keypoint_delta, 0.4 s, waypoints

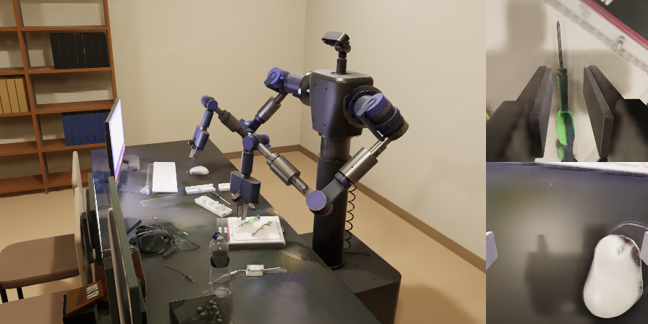R -271 779 2194, -36 93 -9, -27 0 96, 90. L -6 810 1577, -10 99 -7, -61 0 80, 19. Camera 890, 0 34 94, 100 0 0

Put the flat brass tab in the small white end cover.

R499499501498500499498500499 L430487495470491520437491496
